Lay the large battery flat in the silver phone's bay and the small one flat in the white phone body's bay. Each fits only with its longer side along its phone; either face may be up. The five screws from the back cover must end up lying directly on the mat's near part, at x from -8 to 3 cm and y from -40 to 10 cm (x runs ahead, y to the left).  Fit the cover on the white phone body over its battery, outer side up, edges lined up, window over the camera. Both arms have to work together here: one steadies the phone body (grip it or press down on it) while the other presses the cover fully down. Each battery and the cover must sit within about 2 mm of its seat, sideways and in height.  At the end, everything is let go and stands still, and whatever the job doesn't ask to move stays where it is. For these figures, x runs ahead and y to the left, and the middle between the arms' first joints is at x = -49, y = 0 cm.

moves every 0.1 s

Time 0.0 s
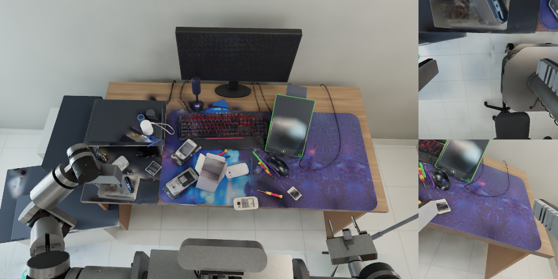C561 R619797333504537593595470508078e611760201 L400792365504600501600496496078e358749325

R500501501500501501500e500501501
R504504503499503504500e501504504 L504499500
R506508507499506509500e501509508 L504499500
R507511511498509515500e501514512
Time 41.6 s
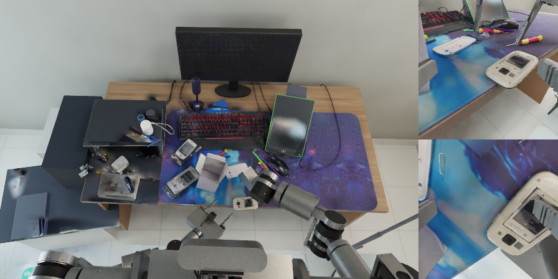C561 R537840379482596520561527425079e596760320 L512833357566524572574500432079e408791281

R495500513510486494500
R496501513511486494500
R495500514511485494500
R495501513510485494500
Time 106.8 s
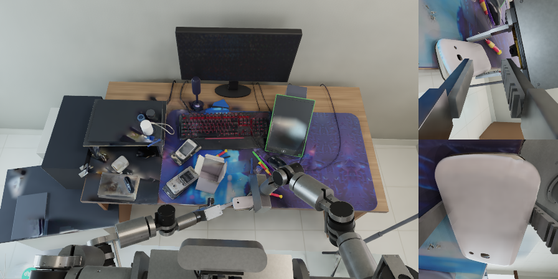C561 R541851367471596498508501400062e602753325 L519833360584533543545414477022e402783307

L506504503513506511500
L506504503513506511500
L506503503514506512500
L507503503514506512500
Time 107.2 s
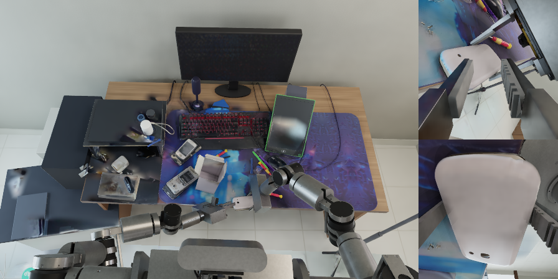C561 R541851367471596498508501400062e602753325 L521835361582538543556430455022e405780312

L507504503512506511500
L506505503512506511500
L506504503512505510500
L504502502507503506500
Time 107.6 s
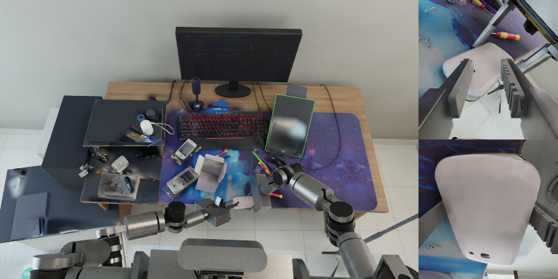C561 R541851367471596498508501400062e602753325 L524837362580542543560447440022e409778313

L504502502506503506500
L505503502509504508500
L505503502508503506500
L503503502507503506500
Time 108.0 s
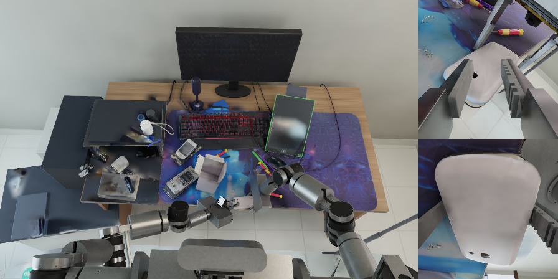C561 R541851367471596498508501400062e602753325 L526838363578544545561462431022e413777314

L503503502507504506500
L504502502507503506500
L503502501506502505500
L503502501505502504500
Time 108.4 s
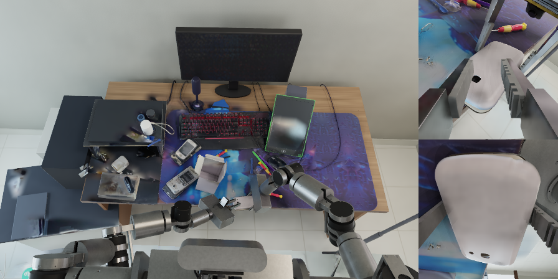C561 R541851367471596498508501400062e602753325 L527839364576546546561473425022e415777314

L502502501505503505500
L503501501505502504500
L502502501504501503500e505504492
L502501502504502503500
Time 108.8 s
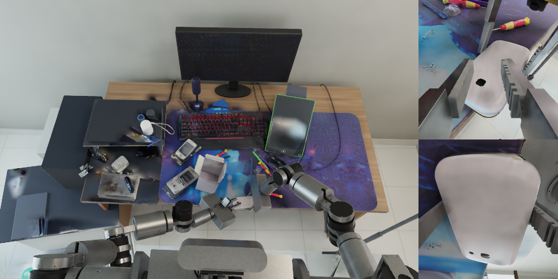C561 R541851367471596498508501400062e602753325 L528839365575546547560483421022e417777313

L502501500502501503500
L502500501502501502500
L501501501503502502500e503504492
L501501501504502503500e504505490
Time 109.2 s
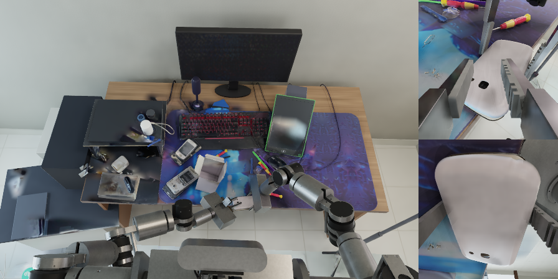C561 R541851367471596498508501400062e602753325 L528840365574547547558490419022e418778311

L502502499502500502500
L502502500503501503500
L502502500503502503500
L502501501503502503500
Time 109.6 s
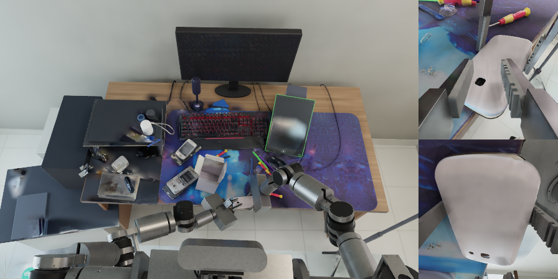C561 R541851367471596498508501400062e602753325 L529841365573548548557494418022e420778310

L502501501504502503500
L502501501503501503500e505503492
Le503503493
hold
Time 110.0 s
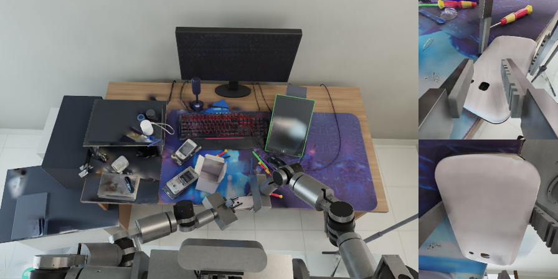C561 R541851367471596498508501400062e602753325 L529841366572549549556500417022e422778309

hold
hold
L500503500
L500505500
L500506500
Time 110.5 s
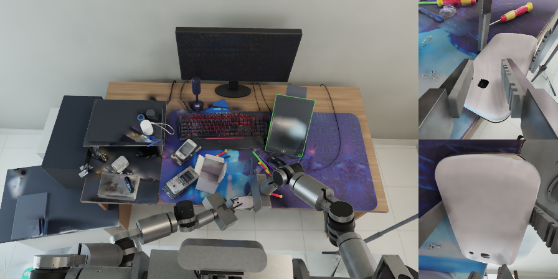C561 R541851367471596498508501400062e602753325 L529843366572549549556500417022e422778308

L500505500
L501504500
L500504500
L500504500
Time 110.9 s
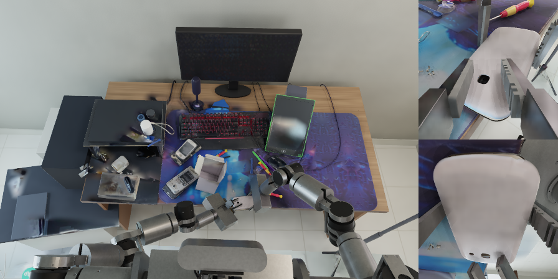C561 R541851367471596498508501400062e602753325 L529845366572549549556500417022e424778307

L500503500
L501502500
L500503499
L500502499
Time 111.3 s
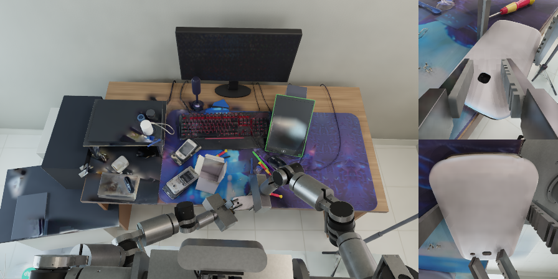C561 R541851367471596498508501400062e602753325 L529846366572549549556500417022e425778306

L500502500
L500502500
L500502500
L500503500
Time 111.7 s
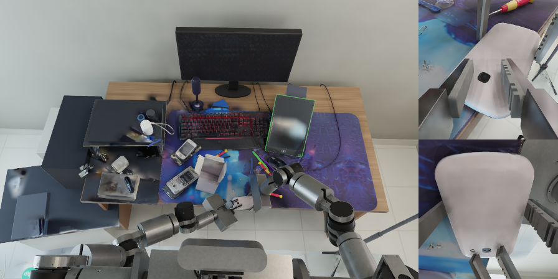C561 R541851367471596498508501400062e602753325 L530846366573549549556500417022e426778306

L500503500
L501502500
L500503500
L500503500
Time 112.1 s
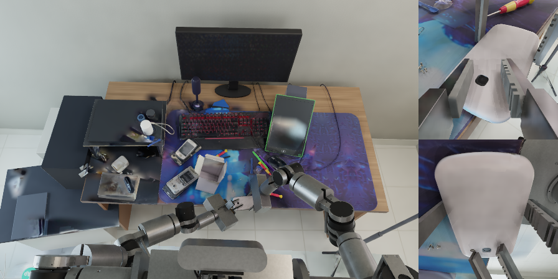C561 R541851367471596498508501400062e602753325 L530847366573548549555500417022e427778305

L500503500
L499503500
L499502499
hold
